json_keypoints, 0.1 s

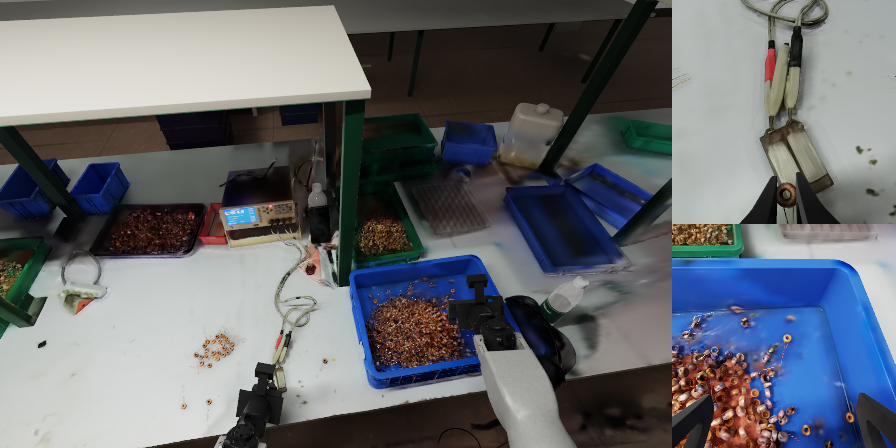R 597 -299 155, 78 -8 -62, 1 -99 14, 89. L 406 231 70, 73 -7 -68, -16 -98 -8, 11. Base. Camera 158 61 975, 66 0 -75, 0 -100 0
{"right": {"points": [503.2, -288.4, 229.7, 596.2, -244.6, 147.3, 597.0, -352.6, 163.0]}, "left": {"points": [318.3, 238.4, 151.5, 403.8, 215.3, 69.2, 408.7, 245.8, 71.6]}, "base": [0.0, 0.0, 0.000]}

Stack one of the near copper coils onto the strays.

{"right": {"points": [503.2, -288.5, 229.5, 596.4, -244.7, 147.2, 597.1, -352.7, 162.9]}, "left": {"points": [328.6, 214.3, 152.7, 414.6, 191.4, 71.6, 418.9, 210.9, 73.1]}}
